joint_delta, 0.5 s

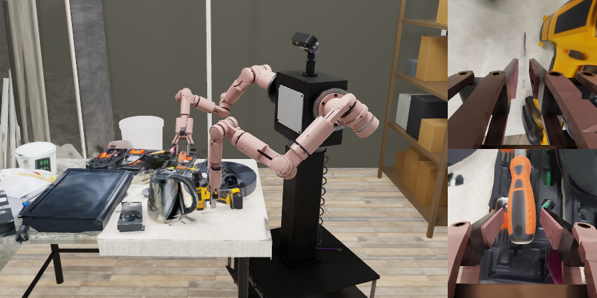R joints -91 51 124 -97 77 103 -60, 424 -414 52, 22 48 -85, 91 -41 0, 49. L joints -136 -92 126 -79 -41 99 -52, 453 157 48, -3 -23 -97, -12 -97 23, 14. Camera 938 1615 838, -32 -88 -34, -94 34 0

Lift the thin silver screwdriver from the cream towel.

R500500500500500500500501 L516487515533521463511498
